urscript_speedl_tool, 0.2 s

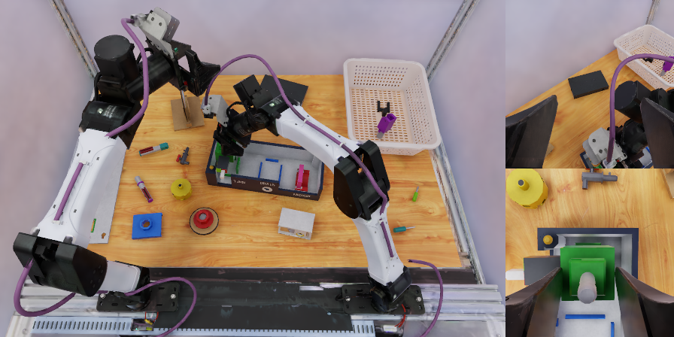R -76 835 558, -72 68 11, 15 0 99, 52. L -108 536 574, 68 3 73, 73 -3 -68, 84. Camera 974, 0 87 50, 100 0 0

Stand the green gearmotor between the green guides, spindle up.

speedl(in_tool([-0.002, -0.002, 0.003, -0.01, -0.10, 0.00]), a=5) # right
rq_move(221) # right
speedl(in_tool([0.000, 0.000, 0.000, 0.00, 0.00, 0.00]), a=5) # left
rq_move(1) # left
